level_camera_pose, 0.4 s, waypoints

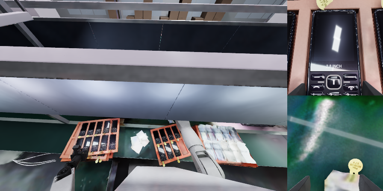R 321 911 480, -18 76 63, 97 2 25, 49. L -513 865 73, -10 70 71, 99 3 11, 55. Base. Camera 1005, 1 78 62, 100 -1 0
R580728370482576563597502525049 L372716268490570571599503511055 B500500500

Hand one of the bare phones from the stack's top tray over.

R581727370482576563597502525050 L372716268490570570599503512050
